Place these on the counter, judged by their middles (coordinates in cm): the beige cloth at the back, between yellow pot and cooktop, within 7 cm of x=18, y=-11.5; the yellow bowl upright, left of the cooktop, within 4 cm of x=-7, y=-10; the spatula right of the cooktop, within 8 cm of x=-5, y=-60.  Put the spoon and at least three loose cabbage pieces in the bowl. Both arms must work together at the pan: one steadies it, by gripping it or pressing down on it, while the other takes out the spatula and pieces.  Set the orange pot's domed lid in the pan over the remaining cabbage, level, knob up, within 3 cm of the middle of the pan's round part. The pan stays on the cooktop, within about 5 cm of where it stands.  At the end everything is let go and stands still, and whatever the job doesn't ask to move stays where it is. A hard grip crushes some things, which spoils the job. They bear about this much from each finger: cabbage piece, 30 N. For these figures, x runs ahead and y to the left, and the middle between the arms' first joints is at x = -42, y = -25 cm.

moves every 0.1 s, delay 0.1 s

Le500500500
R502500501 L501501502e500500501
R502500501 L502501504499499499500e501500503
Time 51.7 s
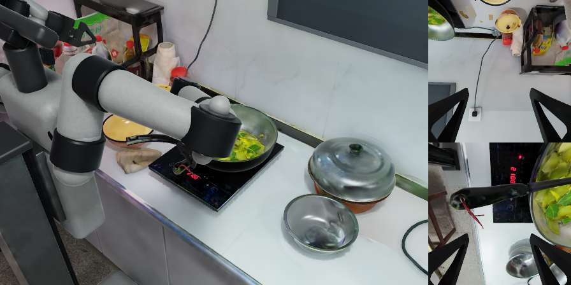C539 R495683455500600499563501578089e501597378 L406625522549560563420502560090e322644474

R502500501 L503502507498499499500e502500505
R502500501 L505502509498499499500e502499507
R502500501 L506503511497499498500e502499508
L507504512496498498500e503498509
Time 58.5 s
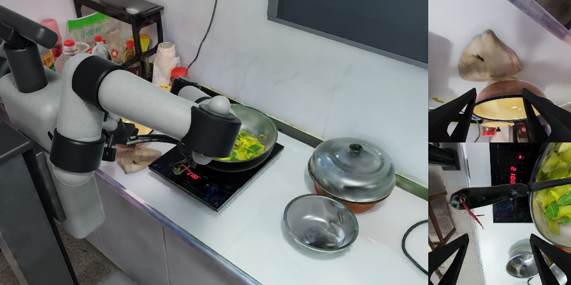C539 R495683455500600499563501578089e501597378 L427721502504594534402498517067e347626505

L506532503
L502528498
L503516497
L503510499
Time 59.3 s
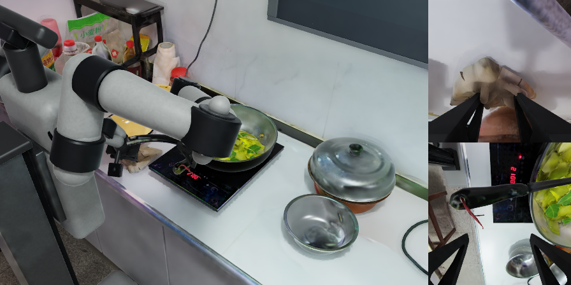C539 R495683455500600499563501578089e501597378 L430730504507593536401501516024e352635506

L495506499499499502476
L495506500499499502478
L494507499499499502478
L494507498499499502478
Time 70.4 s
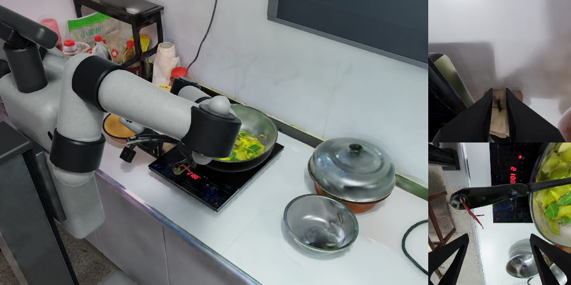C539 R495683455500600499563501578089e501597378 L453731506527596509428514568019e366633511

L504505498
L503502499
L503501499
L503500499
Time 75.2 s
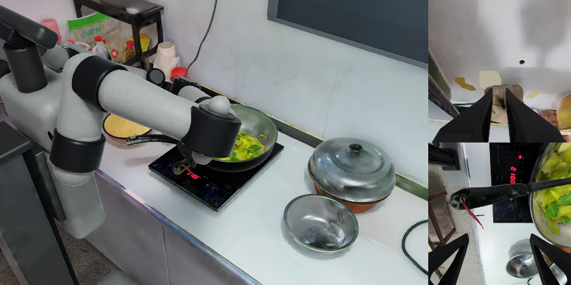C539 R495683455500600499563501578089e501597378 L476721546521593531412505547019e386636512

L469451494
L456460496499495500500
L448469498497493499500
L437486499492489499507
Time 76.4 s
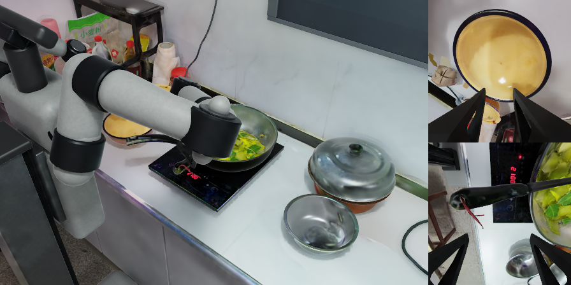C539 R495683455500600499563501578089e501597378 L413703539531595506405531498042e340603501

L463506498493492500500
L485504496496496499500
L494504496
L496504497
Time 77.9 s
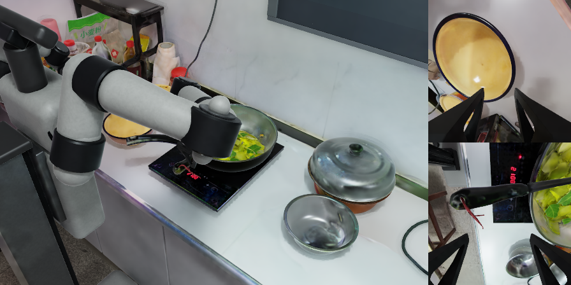C539 R495683455500600499563501578089e501597378 L404706538531595503406531489044e337601498

L500535497
L500537497
L501533497
L501523499
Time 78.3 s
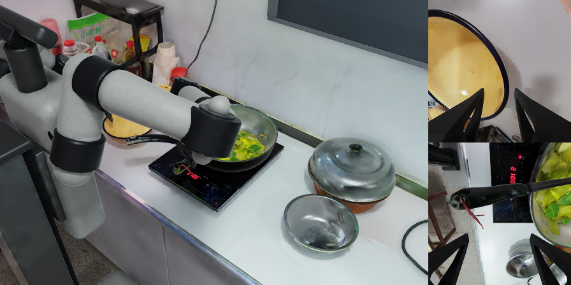C539 R495683455500600499563501578089e501597378 L403719537530595503405530488044e339608501

L502515500
L502506502500501500460
L501502503501501500460
L501499503501501500472
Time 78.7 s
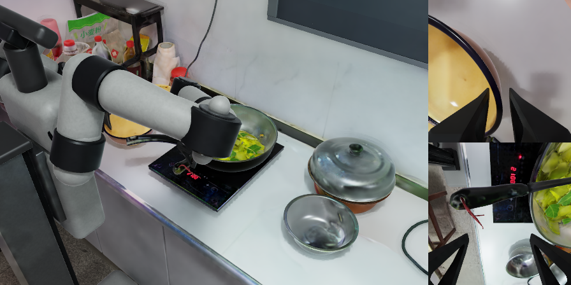C539 R495683455500600499563501578089e501597378 L403723536530595502405530488008e340611503

L501499503501501500493
L501499503
L502499503
L502499503
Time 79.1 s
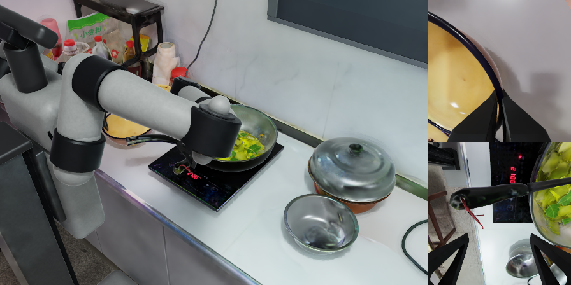C539 R495683455500600499563501578089e501597378 L403723536530595502405530489005e340611503

L502499502
L501499502
hold
hold
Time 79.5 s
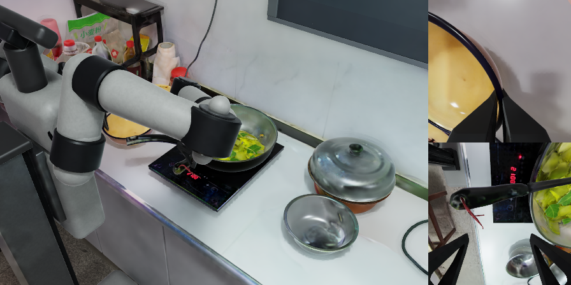C539 R495683455500600499563501578089e501597378 L403723537530595503405530489005e340611503

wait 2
L501496498
L502491497
L508486488
L512483481
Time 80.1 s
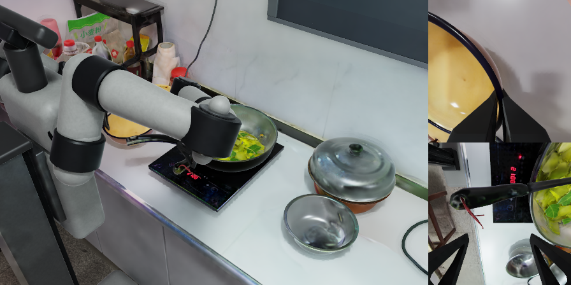C539 R495683455500600499563501578089e501597378 L405721535531595503405531490005e340610502

L519488467
L523494460
L521502463
L517507471
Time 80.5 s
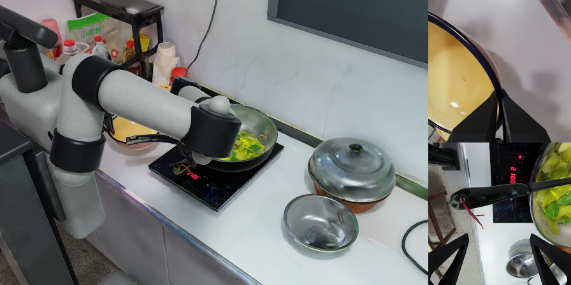C539 R495683455500600499563501578089e501597378 L414718520531595502405531490005e339609501

L510512484
L507513487
L501511492
L498508496
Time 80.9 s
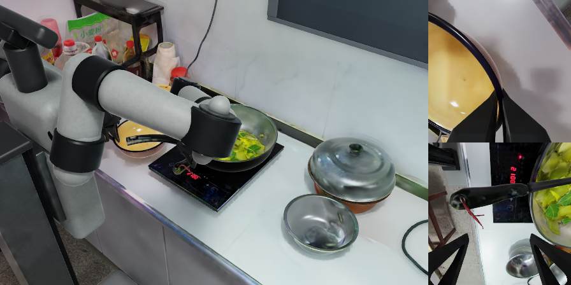C539 R495683455500600499563501578089e501597378 L417722516531595502405531490005e341612502

L497504499500499501536
L498502499500499500536
L498502498499500500526
L499502498499500500506
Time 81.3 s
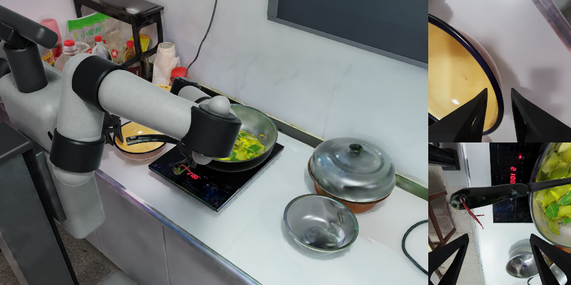C539 R495683455500600499563501578089e501597378 L417723517531595503405531490039e341613502

L498502497
L498502497
L499501498
L499501498
L499501498
L499501498
hold
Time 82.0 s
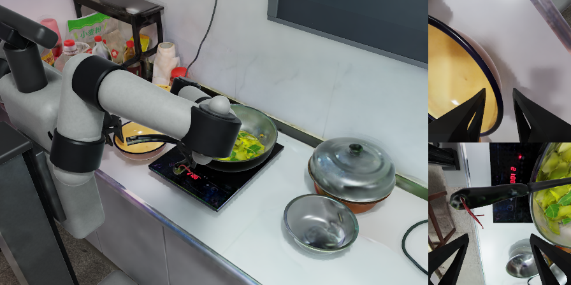C539 R495683455500600499563501578089e501597378 L417723517531595503405531490039e341613502

hold
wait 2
R499499501500495500500 L500493500
R499498502500491500500 L499487501
R498496504500482500500 L500473501502502500500
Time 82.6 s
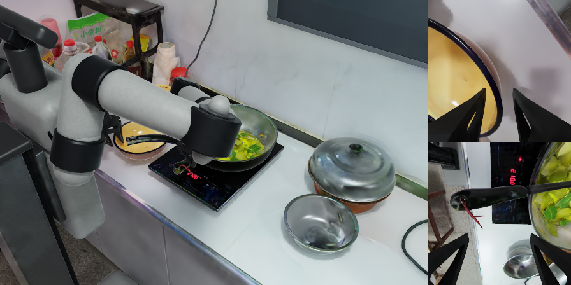C539 R494683456500600500557500582089e500596378 L417722515531595501406531489039e340610501

R499495505499475500500 L500461503504504501500
R498494505499471500500e492485498 L502456500508512501506
R499494505500471499500e492485500 L502458499512519502506
R501490509501470498500 L502460495515526502510
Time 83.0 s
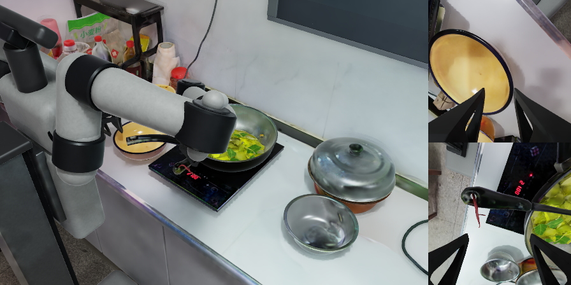C539 R493682458499600499522501598089e498593377 L418706514531595505405531507044e337602497

R498490510500469499500 L503460495517528502507
R498494507499469499500 L504461494517529502510
R498497507500469499500 L505462493517529502506
R496500508500469500489 L513466486516528501506
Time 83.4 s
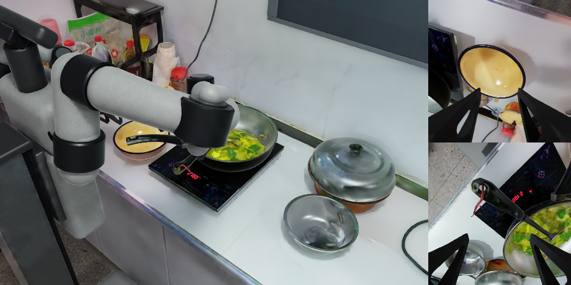C539 R491678462500600500470500595087e499592379 L420690508532594513420520556057e335594492

R496504509499469500489 L521469479515527500500
R495506509499469500484 L532475467512527500500
R494506510500469500490 L538480461511527501500e522501517
R494506510500470500486 L541482458510527500500e531500521
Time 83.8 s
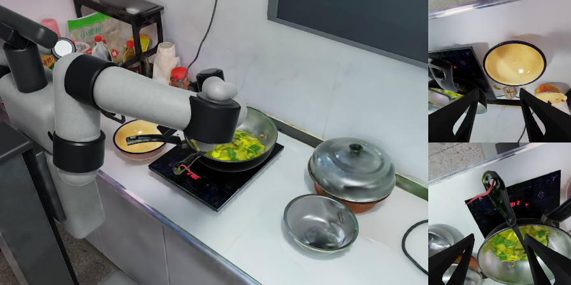C539 R489680465501600499431502573065e502596386 L432682492536593511447511584059e339593495

R494506511500471501491 L542479466513526499500
R494505508500479501492 L534483478510519498500
R495504506500487501500 L521490480506513500500
R497502503500493500500 L510494494505506500500e514492503
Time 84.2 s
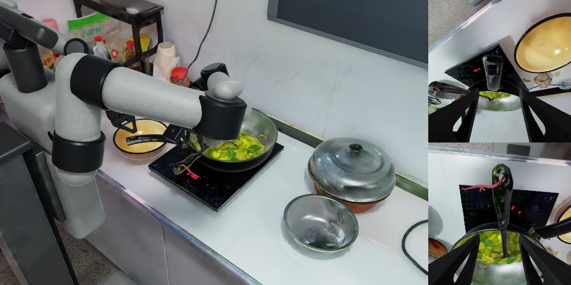C539 R488682467500600499415501553055e504598391 L442678484539591511467502594059e347593500

R500500502 L505496499503502499500e507491499
L503497505
L503497505
L502497505
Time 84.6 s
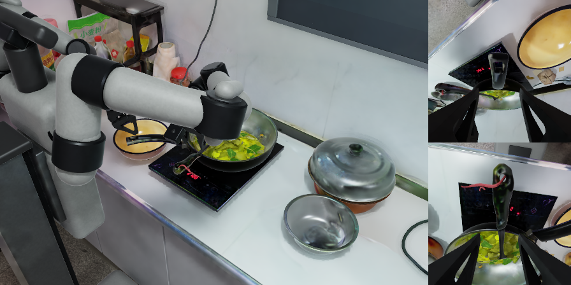C539 R488682468501600499414502551055e504599392 L443678482539591512469501595059e350592501

L502497505
L502498504
L502498503
L501499502
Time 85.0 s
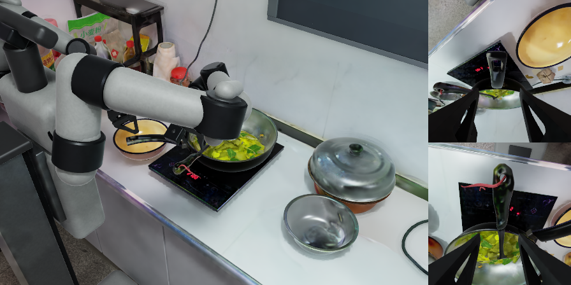C539 R488682468501600499414501551055e504599392 L443677483539591513469500595059e350592501

hold
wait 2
R499505501 L501504499
R499510501 L501509499500500499500
R497520502 L500519497501501497500
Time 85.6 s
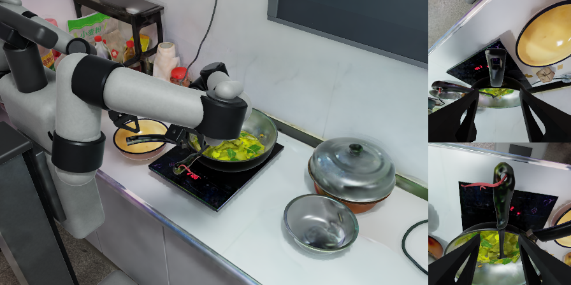C539 R488683468501600499413502550055e504600393 L444677484541590514468499595059e351593501

R496527503 L498529493500501497500e509507504
R496529501 L498529492e513505505
R496528499 L502521497
R498520500 L504513498
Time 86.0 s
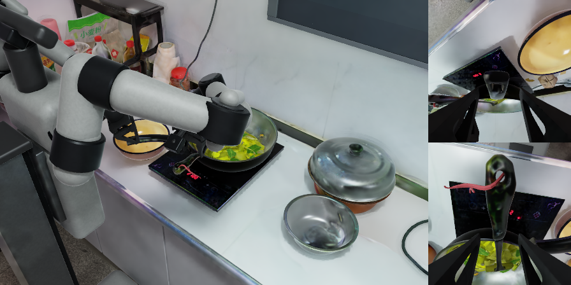C539 R487693469502600500413502550055e506605395 L445687484544588516468499595059e353595503

R498514500 L498513494
R499507500500500501460 L497508495499500500460
R500504500500500501460 L498504496499500500460e504497499
R500502499500501500460 L497503496499501501460e504496499
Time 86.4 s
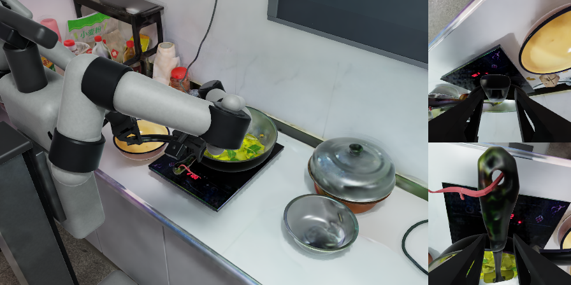C539 R487696469501600500414501550023e506608395 L444690483545588515468500595028e355596504

R499501499500500500478 L498501498500501501473
R500501499500500500478 L499502498500501501473
R500501499500500500478 L499501498500501500473
L499501497
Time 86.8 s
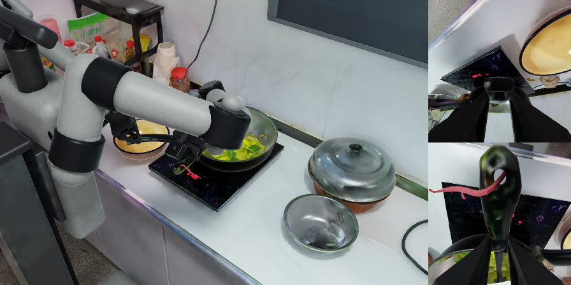C539 R487696469501600500413501550022e506608395 L444690483545588515468500595028e355596504

L499502498
L499501498
L499501498
L499501498
L499501498
L499501498
L499501498
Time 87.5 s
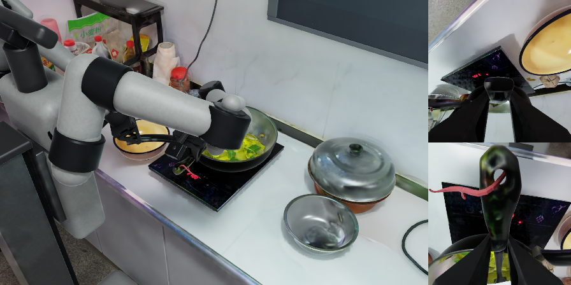C539 R487696469501600500413501550022e506607394 L444690483545588515469499595028e355596504

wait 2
R500494500502500499490
R500487501504500498490
R503473501508501495490
R507461502512501492490
R519464492510502492490
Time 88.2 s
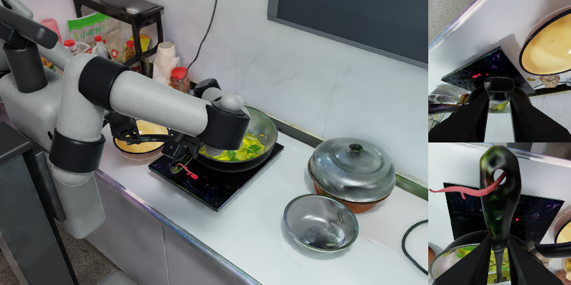C539 R486688468505599509413500550022e504602388 L444690483545588515469499595028e355596504

R529474481508504494490
R543487469504505496490
R549494461502506497490
R551498458501506498490
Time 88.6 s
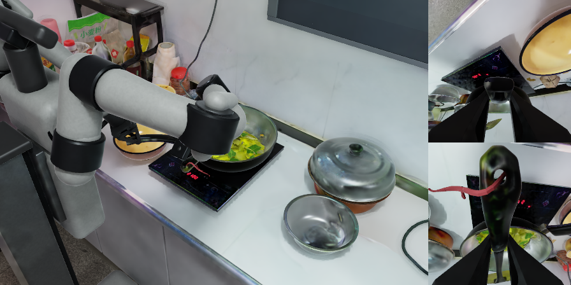C539 R499682458510598517416499554022e498594375 L444691483545588515469500595028e355596504

R553499457501506498490
R551500458500506498490
R549500459500506498490
R540513467501505499490
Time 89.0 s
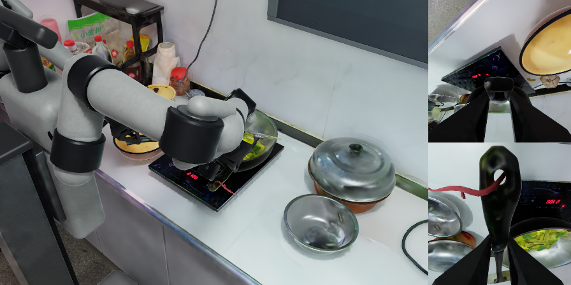C539 R519683441513598517420500560022e493591367 L444691483545588515469500595028e355596504

R531525474501503499490
R516544487
R507556495
R500563502501500500490
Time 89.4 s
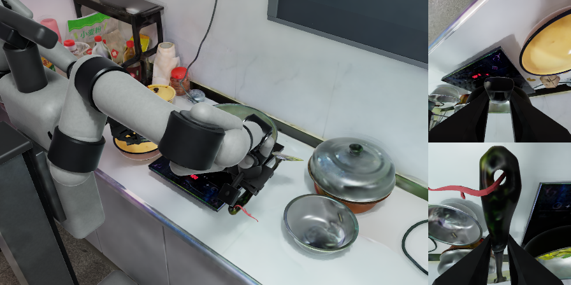C539 R528703433515597517422501563022e496597368 L444691483545588515469500595028e355596504

R499562503
R499558503502500499490
R499554504
R499540504
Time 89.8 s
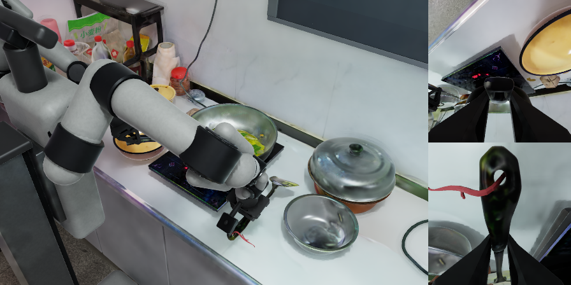C539 R528724432516597518423501563022e501607373 L444691483545588515469500595028e355596504

R499529504501499500490
R502515506
R505507505
R505500506502500498528
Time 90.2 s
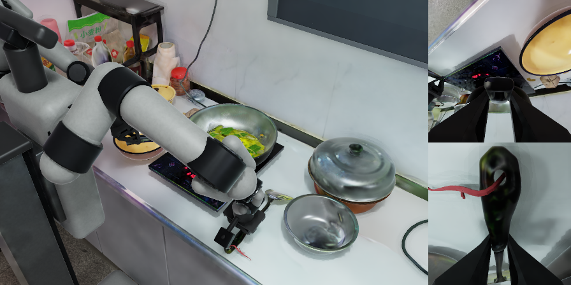C539 R527733432515597518422500563022e503614376 L444691483545588515469500595028e355596504

R505498505502501498528
R504498504501501499524
R502499502500500500505
R502499502
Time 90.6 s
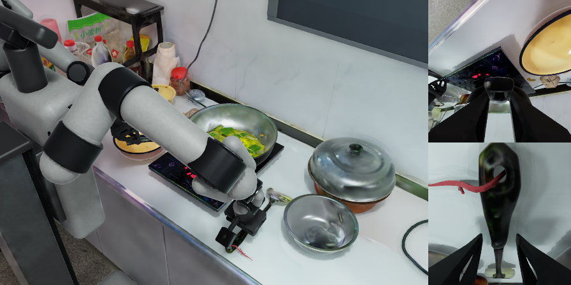C539 R528732433516597520422500563049e503615376 L444691483545588515469500595028e355596504

R503498502
R502499502
hold
hold
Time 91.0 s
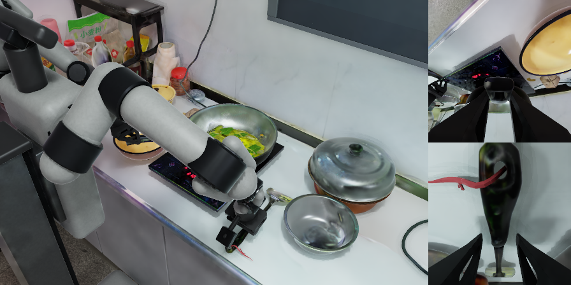C539 R528732433517597520422500563049e503614376 L444691483545588515469500595028e355596504

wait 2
R500492500
R500485500
R500469502500504500500
R500459502500507500500
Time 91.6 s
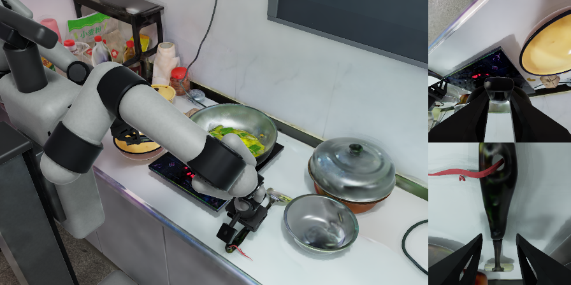C539 R527726435515597520423499564049e502611375 L444691483545588515469500595028e355596504

R502455506500516501500
R503456508499524502500
R500459512499527503500
R501458516500529503500
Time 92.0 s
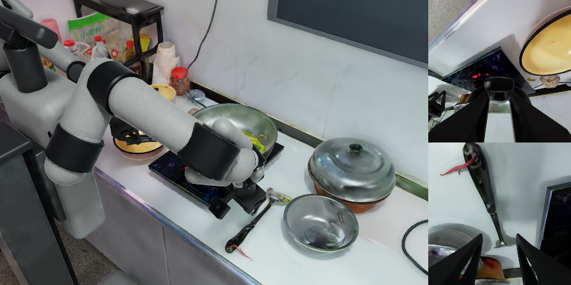C539 R526709438515598514446496584049e499601371 L444691483545588515469500595028e355596504

R502459517500530503500
R501461516500530503500
R498470523500530503500
R496479528500530504500
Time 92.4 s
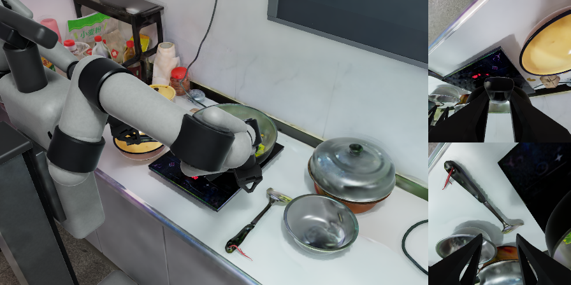C539 R526695446515599508488494599049e498597372 L444691483545588515469500595028e355596504

R492490537500530505500
R489496542500529506500
R487499544500529506500
R487500544499529506500
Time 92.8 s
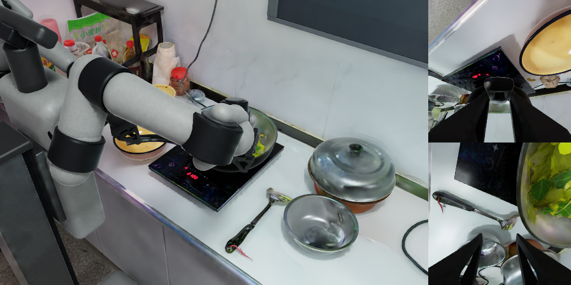C539 R524691463511599503532493594049e503602381 L444691483545588515469500595028e355596504

R487502543499529506500
R486502544500529506500
R485508541500526506500
R485514538499524506500
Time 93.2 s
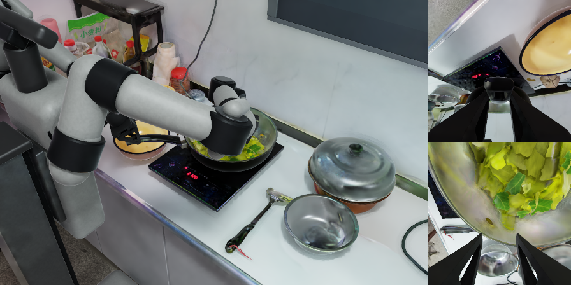C539 R521691480507600501569495572049e507612398 L444691483545588515469500595028e355596504

R485526531499520506500
R486532528500516506500
R489529518499510504500
R492521511499507502500
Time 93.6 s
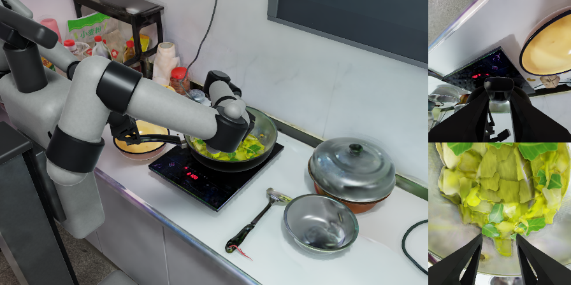C539 R517702491500600499584501554049e506623412 L444691483545588515469500595028e355596504

R496509505500504501500
R501502501
hold
R500501498
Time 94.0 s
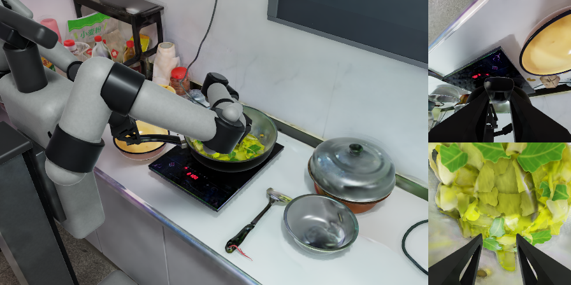C539 R516703493499600500585501552049e505626415 L444691483545588515469500595028e355596504

R500501498
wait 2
R500502498
R500504498
R500505498
R500506498
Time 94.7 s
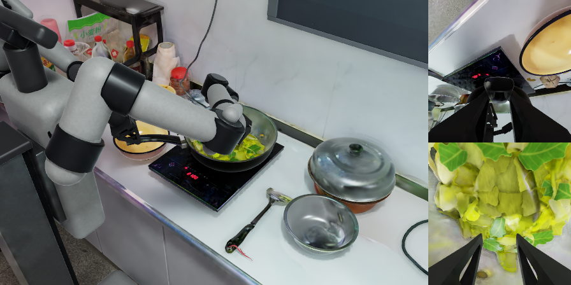C539 R516705493499600499586502552049e505627415 L444691483545588515469500595028e355596504

R500505498
R500505499
R501503499
R500503500
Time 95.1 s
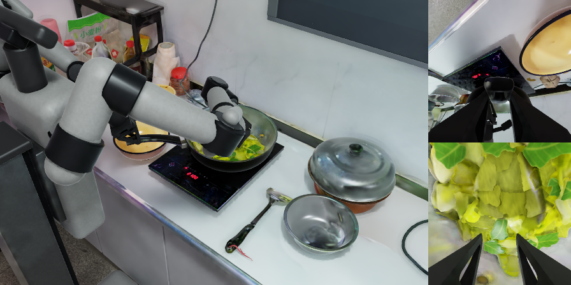C539 R515706492498600499586502551049e505628415 L444691483545588515469500595028e355596504

R501504500
R501505500
R501505501
R501503502
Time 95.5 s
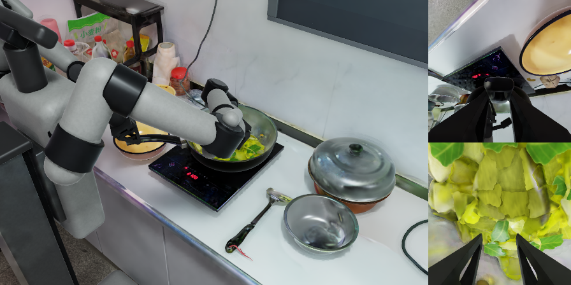C539 R516708491499600499586502551049e505629414 L444691483545588515469500595028e355596504

R500504502
R500504502
R499505502
R500504503
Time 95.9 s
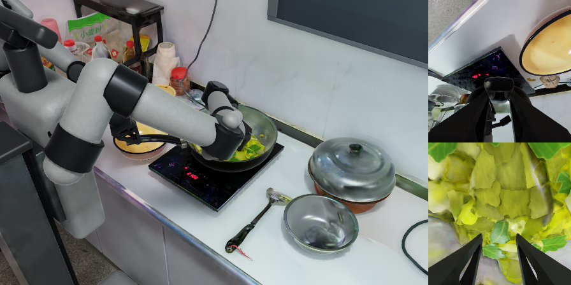C539 R516710491499600498586502550049e505630414 L444691483545588515469500595028e355596504

R500504503
R500504503
R499506502
R500500500500500500500
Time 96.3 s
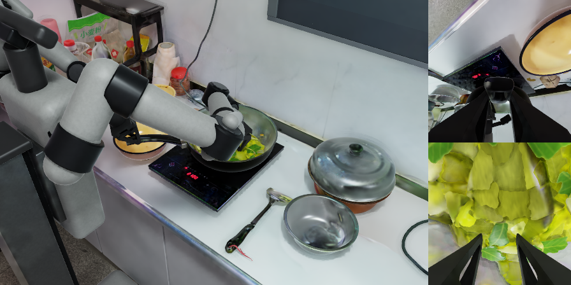C539 R517711492499600499586501550049e505631415 L444691483545588515469500595028e355596504

R500500500
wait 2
R499501500500500500495
R499501500500500500495
R499501500500500500495
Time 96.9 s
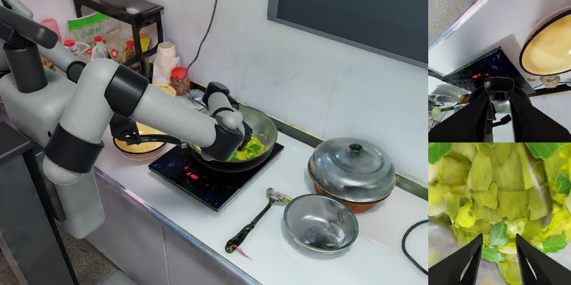C539 R517711492500600500586501550044e505631415 L444691483545588515469500595028e355596504

R499501500500500500495
R500501500500500500495
R499501500500500500495
R499501500500500500495
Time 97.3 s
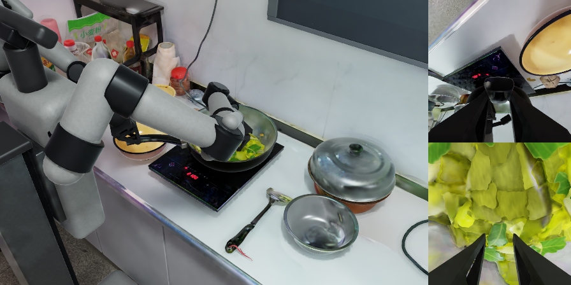C539 R517711492500600500586500550038e505631415 L444691483545588515469500595028e355596504

R499501500500500500495
R499501500500500501495
R499501500500500501495
R499501500500499500495
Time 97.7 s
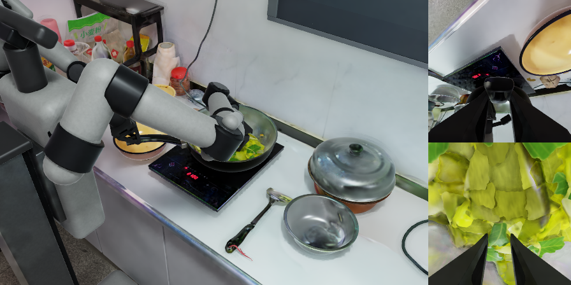C539 R517711492500600500587500550030e505631415 L444691483545588515469500595028e355596504

R500501500500500500495
R499500499500500500495
R499500499500500500495
R500501499500500500495
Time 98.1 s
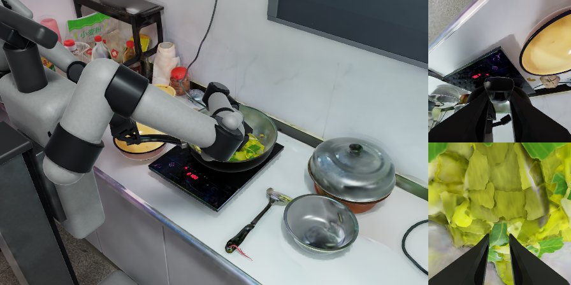C539 R517711492500600500587500550028e505631415 L444691483545588515469500595028e355596504

R500496499499500500508
R500490499
R494475503500499501500
R488462507502498502500
